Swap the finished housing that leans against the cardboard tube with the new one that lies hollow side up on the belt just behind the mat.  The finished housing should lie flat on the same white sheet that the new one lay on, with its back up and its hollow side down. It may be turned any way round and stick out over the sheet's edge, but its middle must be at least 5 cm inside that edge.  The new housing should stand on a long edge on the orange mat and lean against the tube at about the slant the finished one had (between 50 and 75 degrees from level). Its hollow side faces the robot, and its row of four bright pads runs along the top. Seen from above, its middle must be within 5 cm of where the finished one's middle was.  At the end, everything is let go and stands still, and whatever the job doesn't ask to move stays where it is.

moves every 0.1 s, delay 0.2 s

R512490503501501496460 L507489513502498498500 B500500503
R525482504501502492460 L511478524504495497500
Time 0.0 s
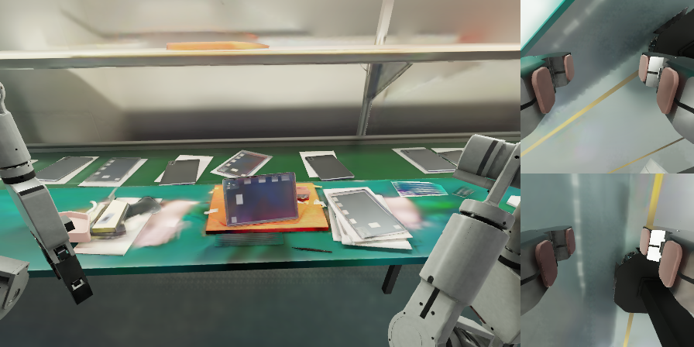C529 R607656325500600499504499400101e565610304 L386628346501600494578495438102e361586317 E500530

R528479506501503491460 L512474528505495496500e490469503
R528479506501503491460e520498512 L513475528505495496500e487468501
R528479505501502491491e521498511 L510475528504494496500
R530479505501503491500 L511475528504495496500
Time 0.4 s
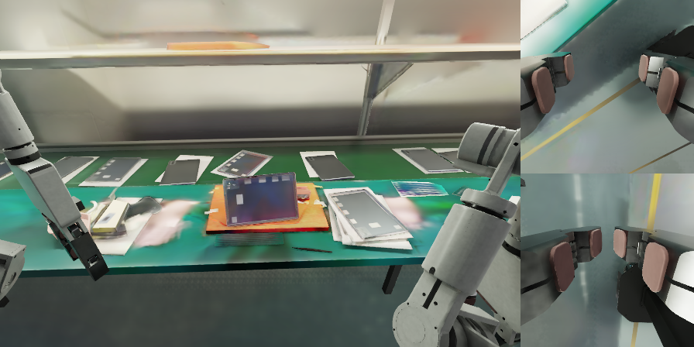C529 R616649327510599501501501400023e569608307 L393620356508600500581494442102e361577319 E500530

R529479506501503491500 L512475528505495496500
R529479506501502491500 L512475528505495496500
R528479505501502491500 L512475528504495496500
R528479505501503491500 L513475528504495496500
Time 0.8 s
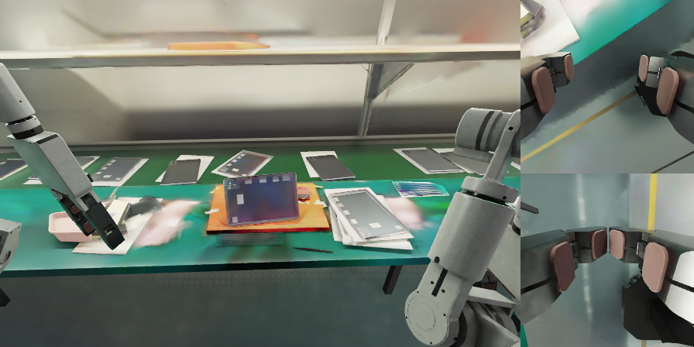C529 R627639329523597502497503400014e575606311 L399609369514599508585492448102e363567321 E500530

R528479506500503492500 L513475528505495496500
R528477505500503492500 L512473527505495496500
R516488502501501495500e503495493 L512485514502497497500e481478495
R504496499 L500496502e464481491
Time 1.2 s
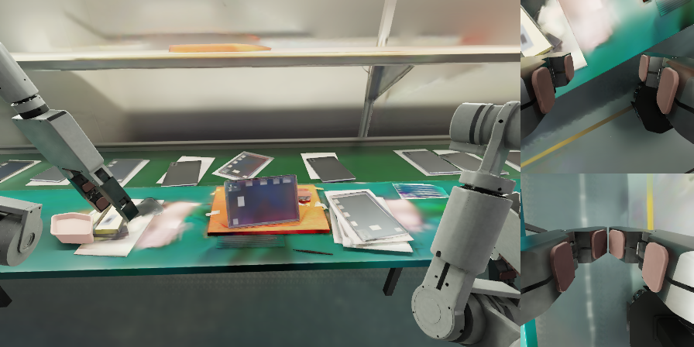C529 R639632332535594503494505400014e579605313 L405600382519597517588490454102e371563324 E500530

R502500499 L492501498
L495501500
L496501500
L496501500
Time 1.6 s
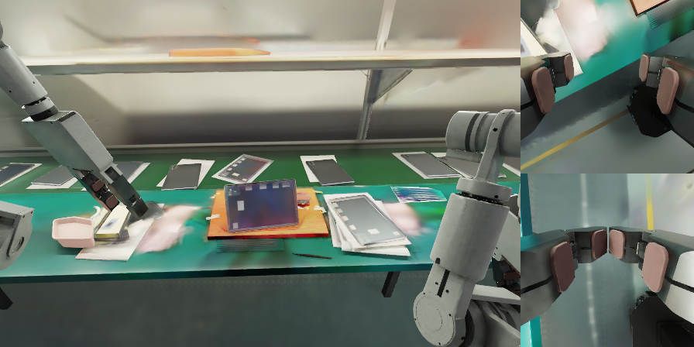C529 R642632336538593503492506400014e580606316 L409599390521596518588489454102e368561329 E500530

L497500499
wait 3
R503498500500501499500e500500500
R513496502500502497500e503500500
R526492506500502494500e506502500
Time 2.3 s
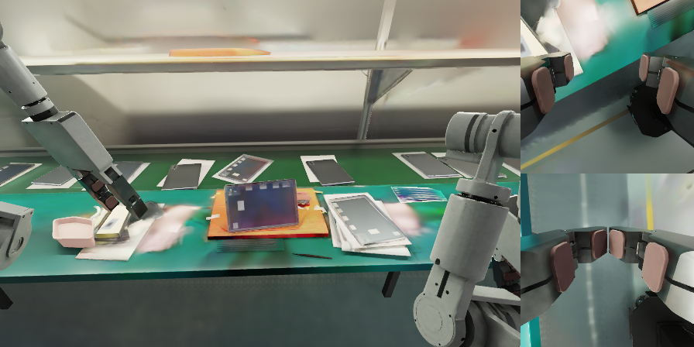C529 R643632336538592503492506400014e580606316 L408599390521596518588489454102e368561329 E500530

R538488508500503490500e510503501
R549483509501504488500e513505500
R559477511501504485500e516504501
R568470513501504483500e519505500
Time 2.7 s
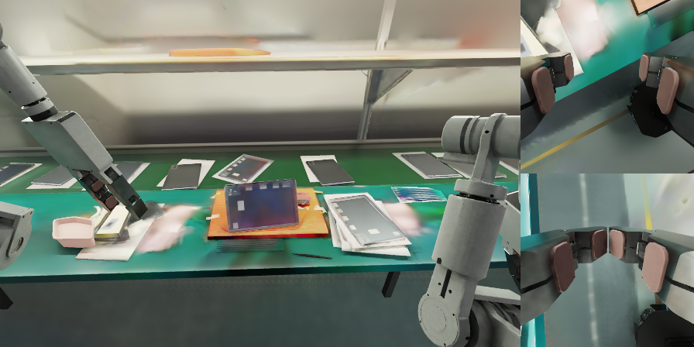C529 R656628339549587502489508401014e583607316 L408599390521596518588489454102e368561329 E500530

R573464513501504481500e522505500
R577456514501503479500e523507499
R578449516500502477500e525506498
R577442519500502476500e527506497
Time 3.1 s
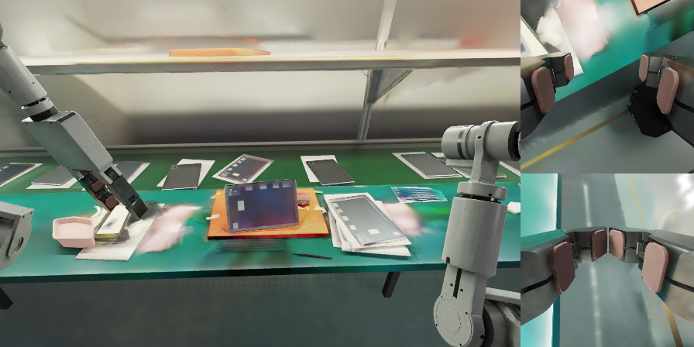C529 R687614345571571500486513402014e592609316 L408599390521596518588489454102e368561329 E500530

R574437522499500476500e529506497
R570433525498498475500e530506495
R564431529497497475500e531507494
R557432535496495475500e531505493
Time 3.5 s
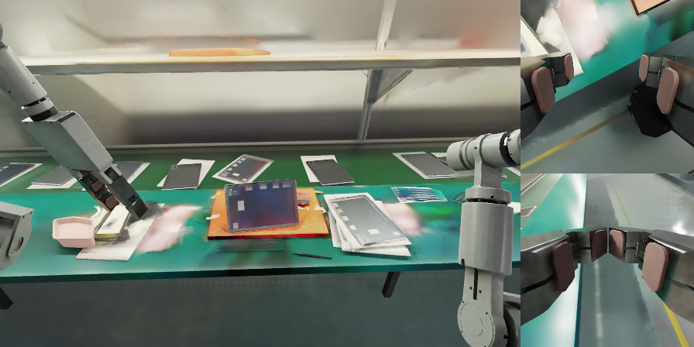C529 R720587354591540499491518402014e603612315 L408599390521596518588489454102e368561329 E500530

R550435540495493476500e531505491
R542441545494492478500e531504491
R535447549493491479500e531502491
R529456551492490481500e531503489
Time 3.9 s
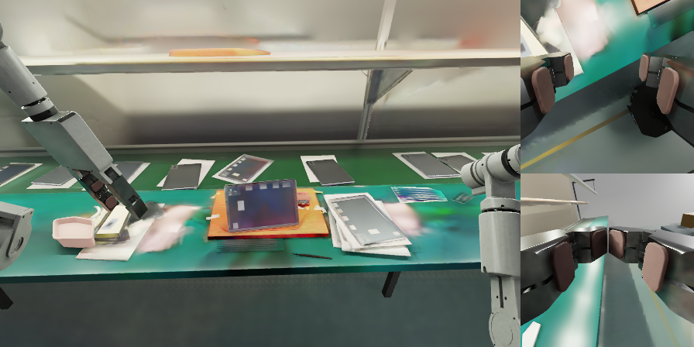C529 R744558370600504506505512401014e616614312 L408599390521596518588489454102e368561329 E500530

R523467554491489483500e529502488
R518477555491488485500e528502487
R514488554490488487500e526501487
R512497551490488489500e524500488
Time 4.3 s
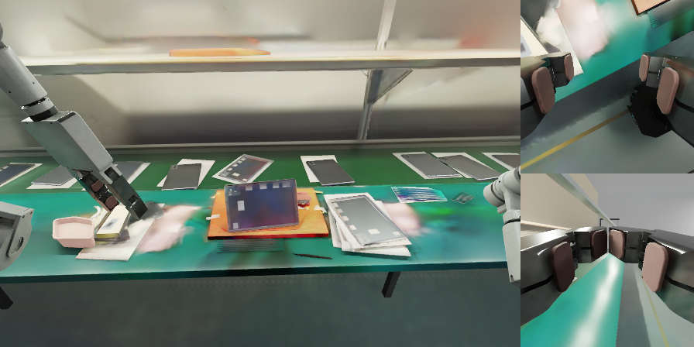C529 R755540394595478523523497403014e629615307 L408599390521596518588489454102e368561329 E500530

R510506547490489491500e523499488
R508512541490490493500e521499489
R508515535491491495500e519498489
R507518529492492496500e516498490
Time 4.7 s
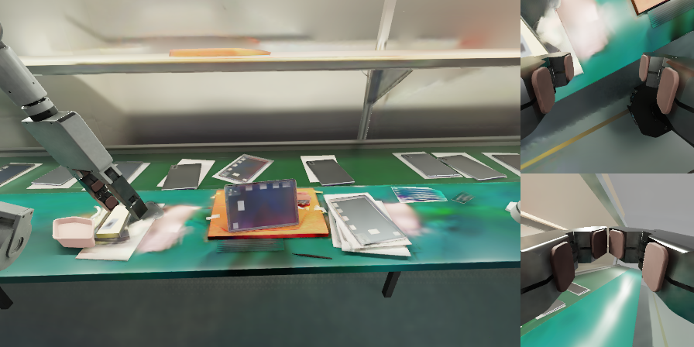C529 R760540416584468543538478410014e639615302 L408599390521596518588489454102e368561329 E500530

R505518524493493497500e513499491
R504516518494494498500e510499493
R503512511496496499500e507499495
R502507506e504499498
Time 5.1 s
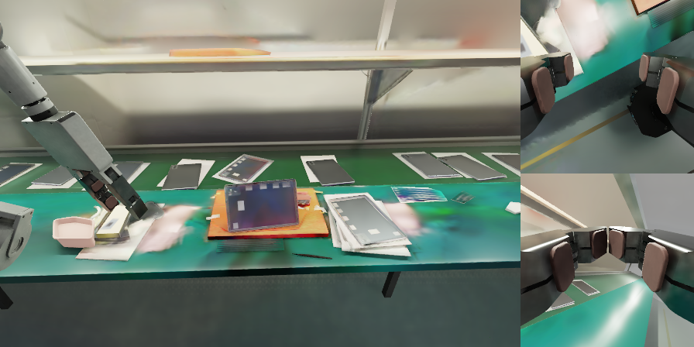C529 R761547429576470557547465419014e645615299 L408599390521596518588489454102e368561329 E500530

R501502502e502499500
hold
hold
hold
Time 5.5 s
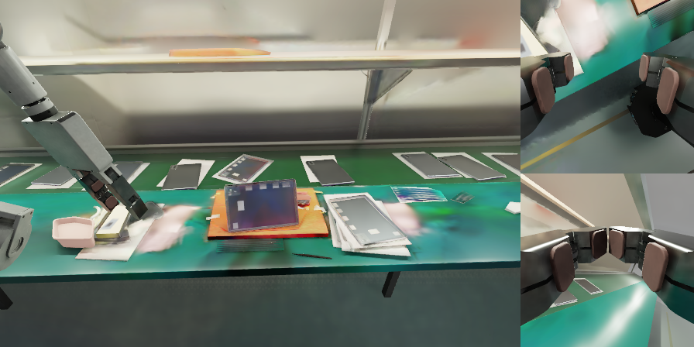C529 R762550431575471560549463421014e647615297 L408599390521596518588489454102e368561329 E500530

hold
R496497504499499499500e500499500
R485491513498496497500e499499502
R469485524498493495500e497499503
R452480535497491492500e495498505
R438477544495488490500e494497507
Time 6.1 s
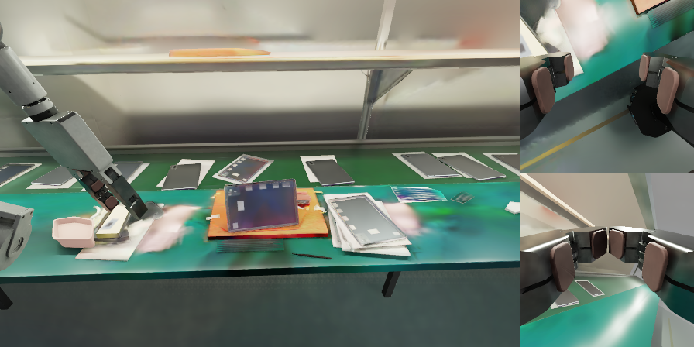C529 R758548435571470563551459424014e647615298 L408599390521596518588489454102e368561329 E500530

R425477549494485488500e492496508
R412479551493484487500e491496509
R403488552490484485500e490495511
R396494549489483484500e490494511
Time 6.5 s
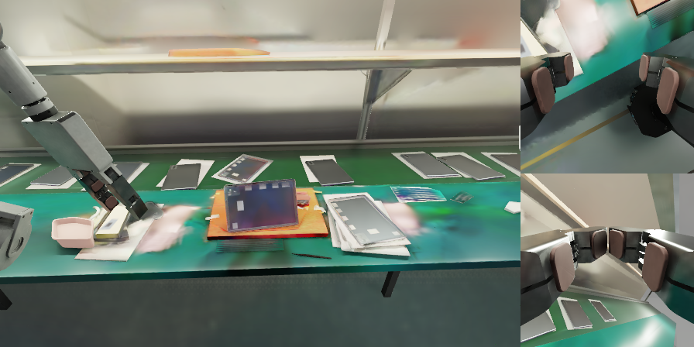C529 R728539456551465579556445439014e644614301 L408599390521596518588489454102e368561329 E500530

R392504545488483483500e489494511
R395514538487484484500e490493511
R398526531485485483500e489493511
R406534523484486483500e488493511
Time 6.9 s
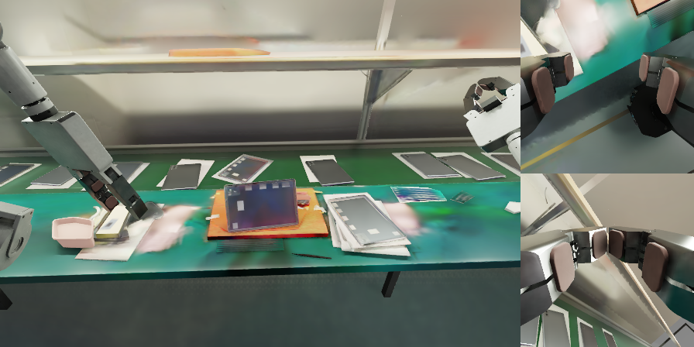C529 R683539476521473594553423465014e640612305 L408599390521596518588489454102e368561329 E500530

R415544516483487484500e488492512
R428549508482489485500e488492511
R442550501483492486500e489492511
R454550496483494487500e489493509
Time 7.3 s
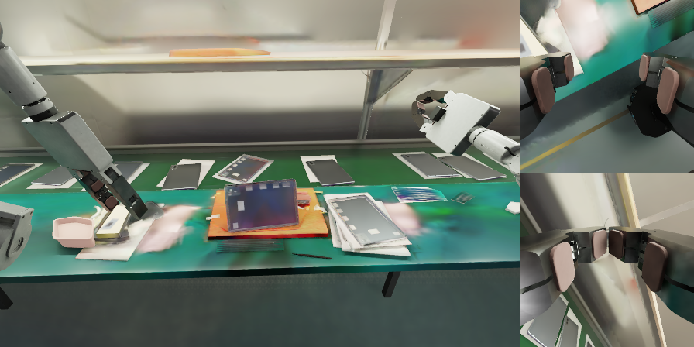C529 R644557486497496600534406497014e635609310 L408599390521596518588489454102e368561329 E500530

R466548492484495488500e490492509
R476545488485496490500e491493508
R484539486487498492500e491494507
R490531486489499493500e492495505
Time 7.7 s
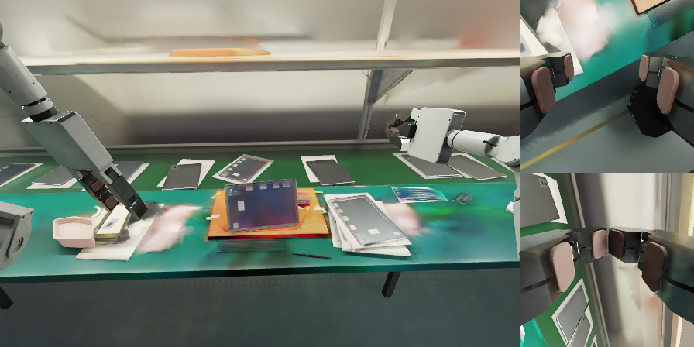C529 R626580484490523597515404525014e631606314 L408599390521596518588489454102e368561329 E500530

R494524488491500494500e494495505
R497517491494500496500e496496503
R499508495497500498500e498498502
R499502498e499498501
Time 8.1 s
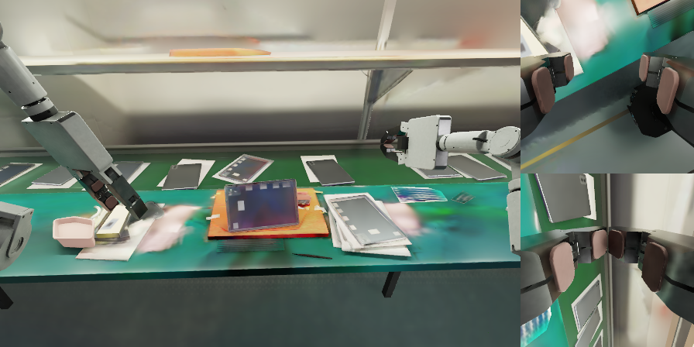C529 R622593478492540591505409540014e628604316 L408599390521596518588489454102e368561329 E500530

hold
hold
hold
hold
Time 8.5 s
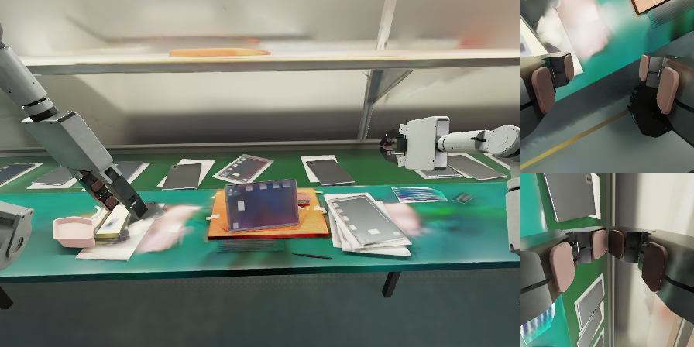C529 R622595477493541591504409542014e628603316 L408599390521596518588489454102e368561329 E500530

Re515495498
Re529491495
R503502500e533489494
R504500500e534485494
R502501499e530486494
R505502498e529482490
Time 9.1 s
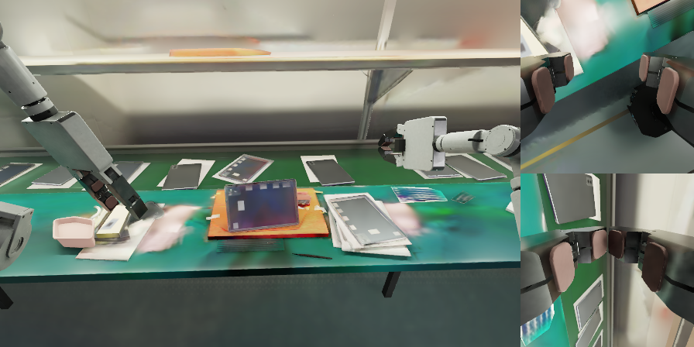C529 R620595477492542591503409542014e636601315 L408599390521596518588489454102e368561329 E500530

R506503499e531475487
R504505498e529471486
R504505498e526472487
R503507499e524473487 L500502500
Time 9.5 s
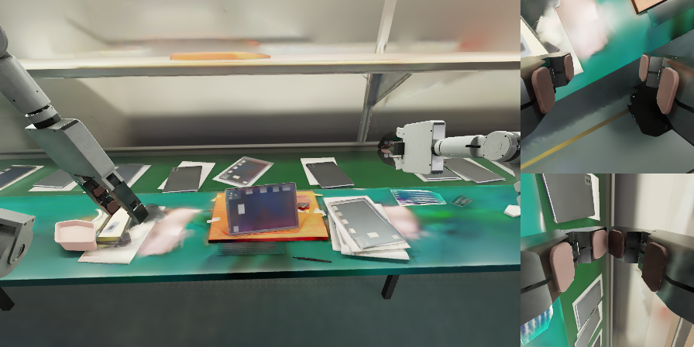C529 R617597476491541591502409542014e644598311 L407602384520596518589489455102e367563323 E500530

R502510498e522474487 L500506500
R502511498e519475487 L500508500
R501512498e517475488 L500509499
R501512498e516475489 L501509499
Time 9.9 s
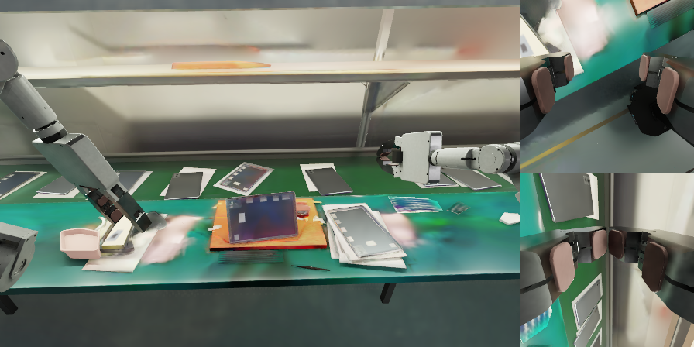C529 R619608476491541591503409542014e651600307 L408613385520596518589489456102e367573322 E500530

R501512499e514475490 L500509499
R501512499e512475490 L500509499
R501512498e511475491 L500509499
R501511498e510475492 L500510499
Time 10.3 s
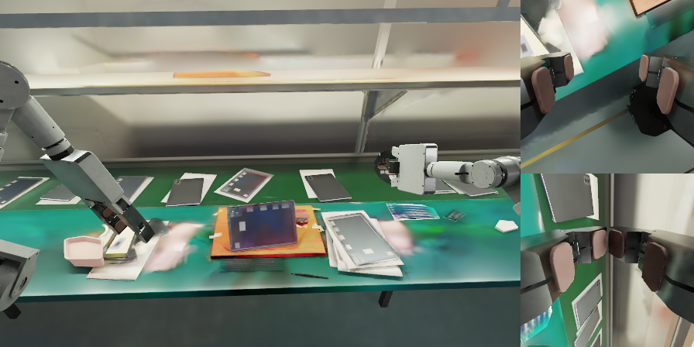C530 R618616473492541591503409542014e651599300 L405621384521596517588489454102e362579320 E500530

R501511499 L500510500
R500511499 L500509499
R500511500 L500510500
R500509500 L500509500
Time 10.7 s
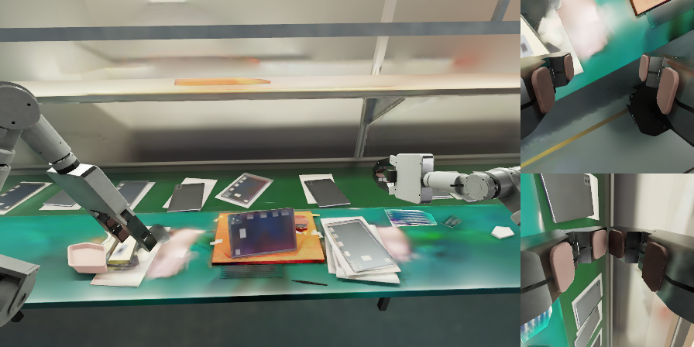C529 R618626471492542591503409542014e654602296 L405631383521596517588489454102e361587317 E500530

R500507499 L500507500
R500504500 L500504500
R500502500
hold
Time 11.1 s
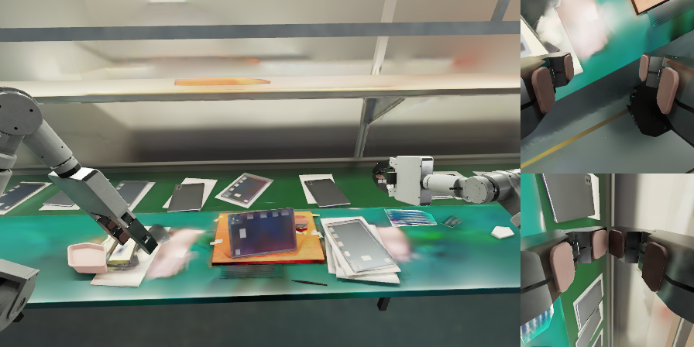C529 R618628471492541591504409542014e654601296 L405633383521596517588489454102e361589316 E500530

hold
B505501500
B510501500
B515501500
B518501500
B519502500
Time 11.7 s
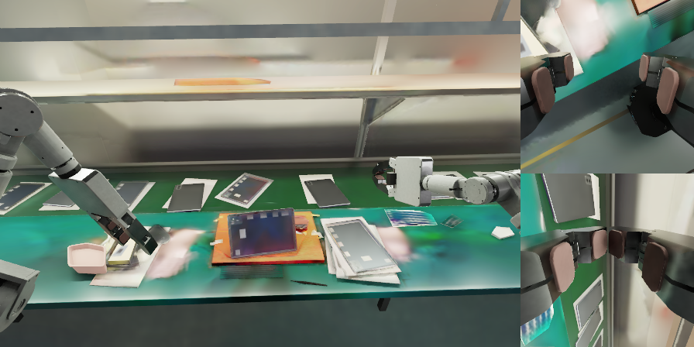C529 R618628471492541591504409542014e655601296 L405633383521596517588489454102e361589317 E500530

B519502500
B519502500
B519502500
B519502500
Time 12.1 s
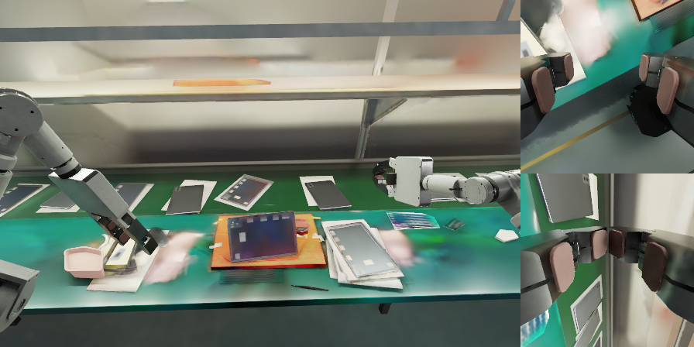C529 R620630474492541591504409542014e657604300 L408635386521596517588489454102e363592319 E500530

B519502500
B519502500
B520502500
B520502500
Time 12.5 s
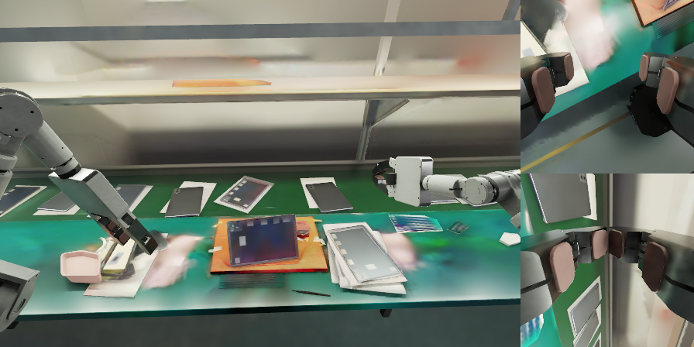C530 R619637472492541591504409542014e656611298 L407642384521596517588489454102e362598317 E500530

B520502500
B519502500
B519502500
B519502500
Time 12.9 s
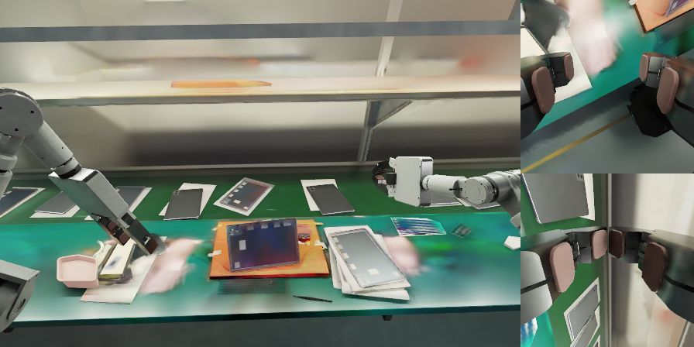C530 R620631474491541591503409542014e660604300 L409636382521596518589489456102e366592315 E500530

B519502500
B519502500
B519502500
B519502500
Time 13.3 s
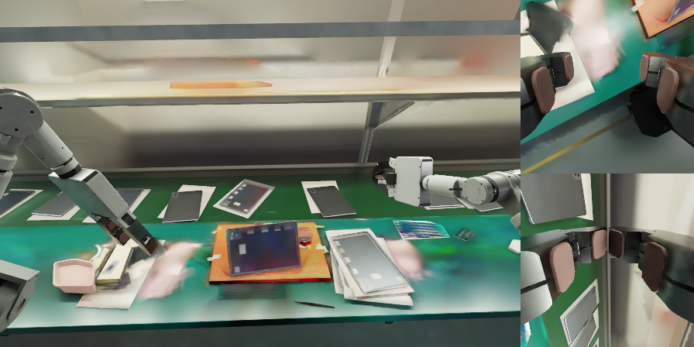C529 R622631474493541591504409542014e658605299 L409636387521596517588489454102e364593320 E500530

B519502500
B519502500
B520502500
B520502500
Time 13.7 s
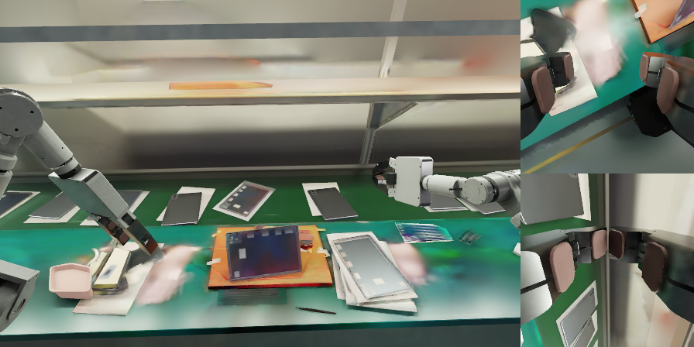C530 R620630473492541591504409542014e657604299 L407635385521596517588489455102e363592318 E500530

B520502500
B519502500
B519501500
B519501500
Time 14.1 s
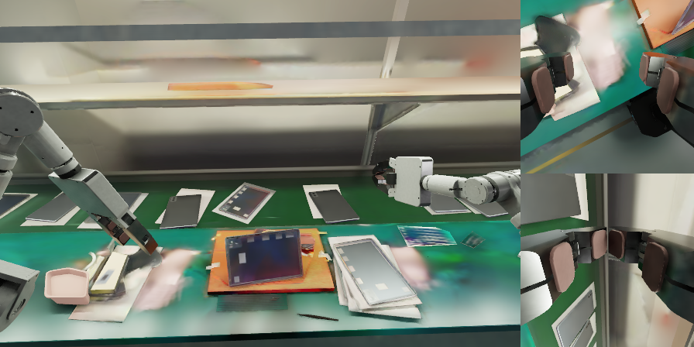C530 R618633473491541591503409542014e657607299 L406638383521596518589489455102e362594316 E500530

B519502500
B519502500
B519502500
B519502500
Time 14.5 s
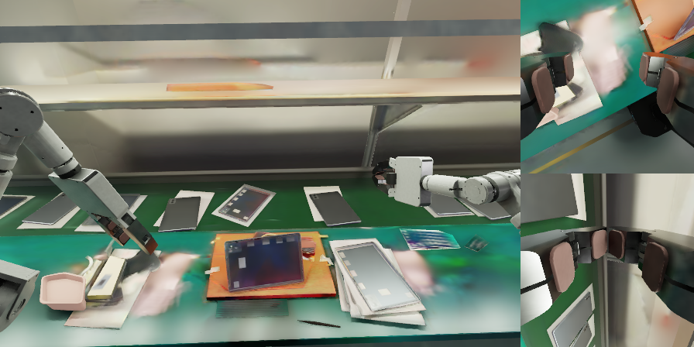C530 R618631475492541591503409542014e655604301 L405636386521596517588489455102e361592319 E500530

B519502500
B519502500
B520502500
B520502500
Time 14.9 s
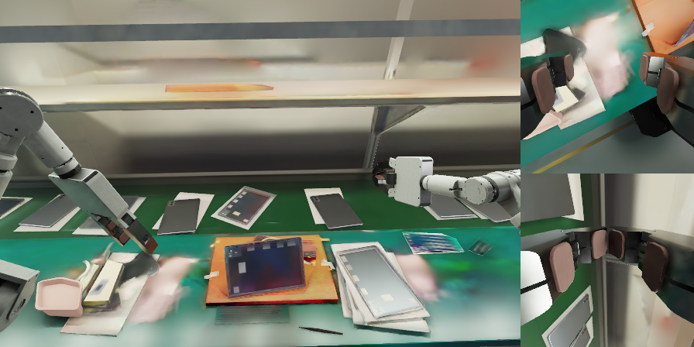C529 R619631476491541591503409542014e657604302 L407636386521596518589489455102e363592319 E500530

B520502500
B519502500
B519502500
B519502500
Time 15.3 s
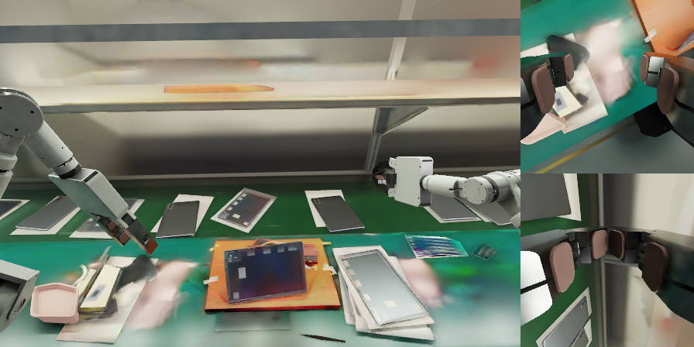C530 R620626473492541591503409542014e658599299 L408631384521596517589489455102e364587317 E500530

B519502500
B519502500
B519502500
B519501500
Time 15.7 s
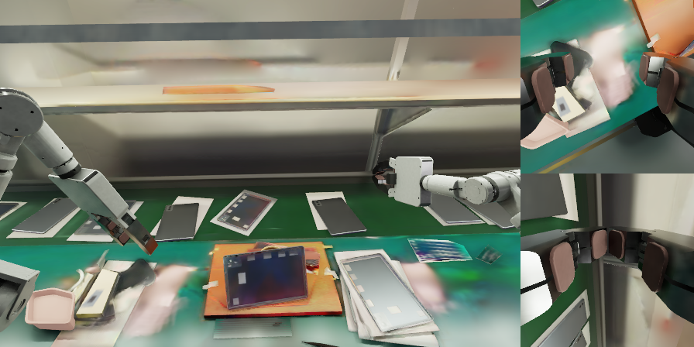C530 R620629476491541591503409542014e660602302 L408634384521596518589489456102e365590317 E500530

B519501500
B519502500
B520502500
B520502500
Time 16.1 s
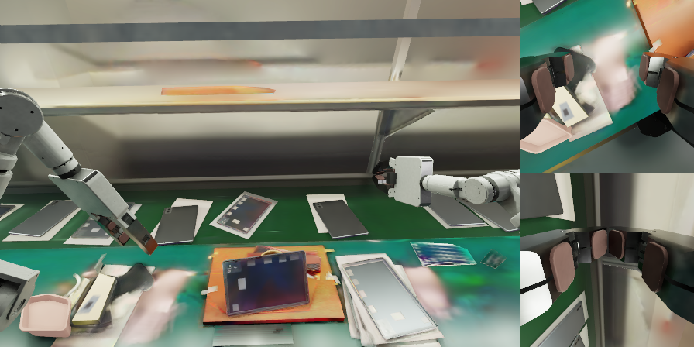C530 R620631472492541591504409542014e657605298 L407636384521596517588489454102e362592317 E500530

B520502500
B519502500
B519502500
B519502500
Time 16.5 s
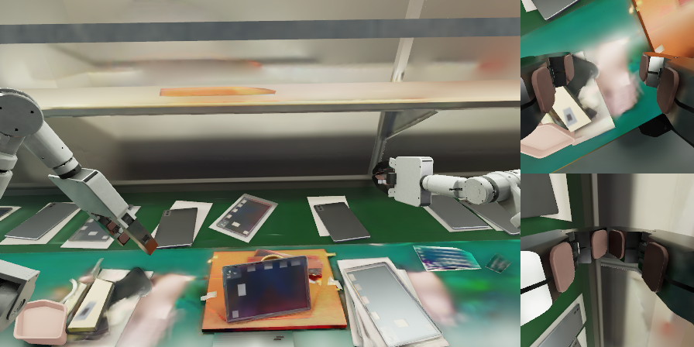C529 R617626475491541591503409542014e657600301 L406631384521596518589489456102e362587317 E500530

B519502500
B519502500
B519502500
B519502500
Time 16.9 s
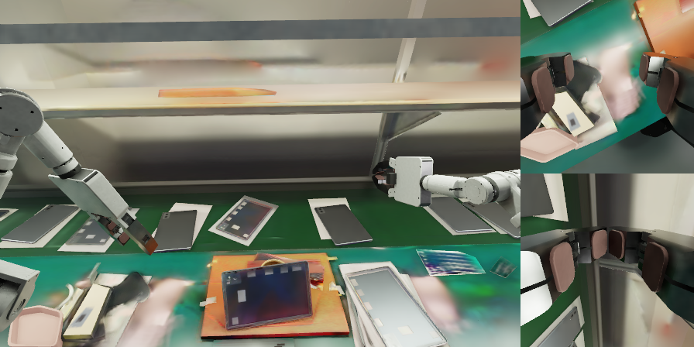C530 R619632474492541591503409542014e656605299 L406637384521596517589489455102e362593318 E500530

B519502500
B519502500
B520502500
B520502500
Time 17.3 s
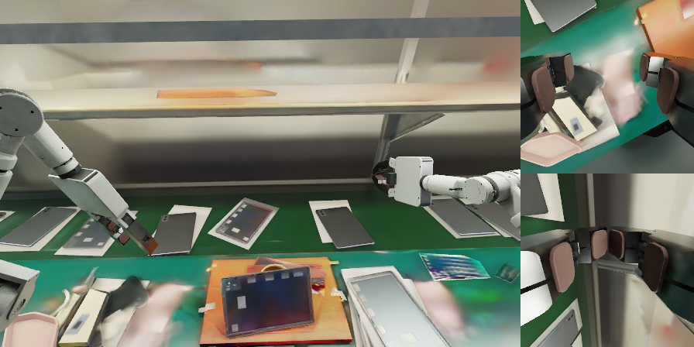C529 R620628476492541591503409542014e658601301 L408633387521596517589489455102e364589320 E500530

B520501500
B519501500
B519502500
B519502500
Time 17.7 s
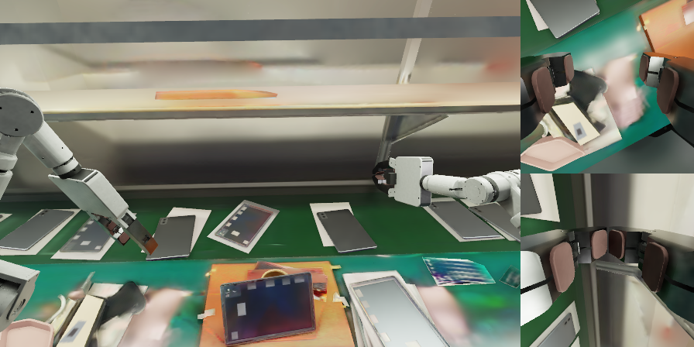C530 R620634473491541591503409542014e658607299 L408639383521596518589489455102e364595316 E500530

B519502500
B519502500
B519502500
B519502500
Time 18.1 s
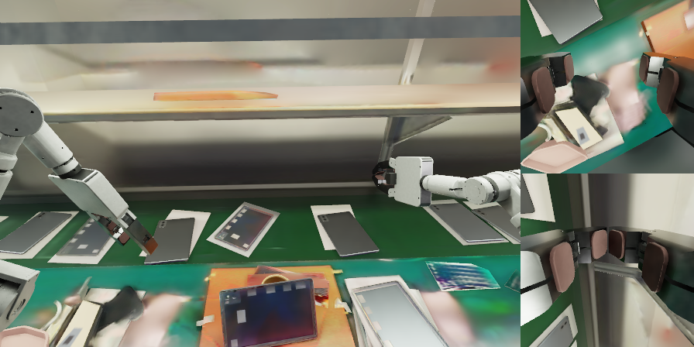C530 R620631477491541591503409542014e660604303 L409636385521596518589489456102e366592318 E500530

B519502500
B520502500
B520502500
B520502500
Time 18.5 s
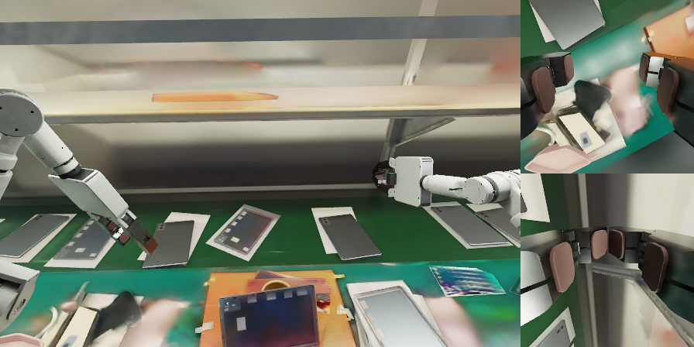C529 R617629477490541590503409542014e658603303 L406634383520596518589489457102e364590315 E500530

B519502500
B519502500
B519502500
B519502500
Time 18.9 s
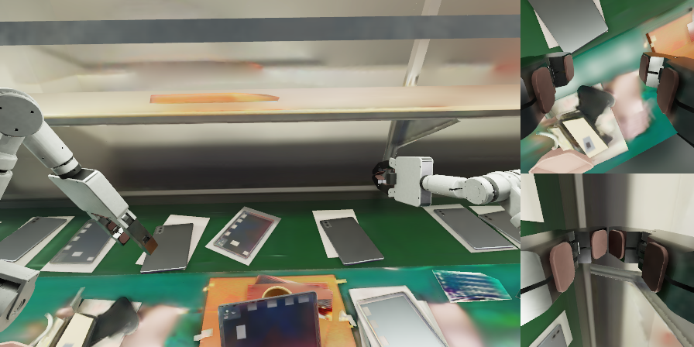C529 R624628474491541591503409542014e662601300 L412633384521596518589489455102e368589317 E500530

B519502500
B519502500
B519502500
B519501500
